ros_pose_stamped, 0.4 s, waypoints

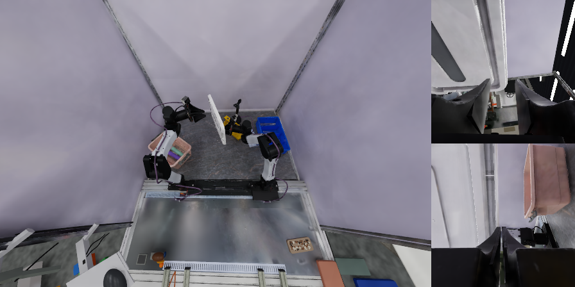R 363 11 227, 20 98 8, -4 8 -100, 3. L 331 111 434, 29 -95 13, -10 11 99, 34. Camera -164 12 955, 49 4 -87, 1 -100 -4
right_pose: {position: {x: 0.3629, y: 0.0110, z: 0.2274}, orientation: {x: -0.674, y: 0.088, z: -0.056, w: 0.731}}
right_gripper: {position: 0.0032}
left_pose: {position: {x: 0.3307, y: 0.1112, z: 0.4338}, orientation: {x: 0.656, y: 0.077, z: 0.132, w: 0.739}}
left_gripper: {position: 0.0339}

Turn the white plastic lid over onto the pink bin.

right_pose: {position: {x: 0.3642, y: 0.0112, z: 0.2284}, orientation: {x: -0.675, y: 0.090, z: -0.060, w: 0.730}}
right_gripper: {position: 0.0000}
left_pose: {position: {x: 0.3428, y: 0.1008, z: 0.4279}, orientation: {x: 0.657, y: 0.090, z: 0.127, w: 0.738}}
left_gripper: {position: 0.0330}
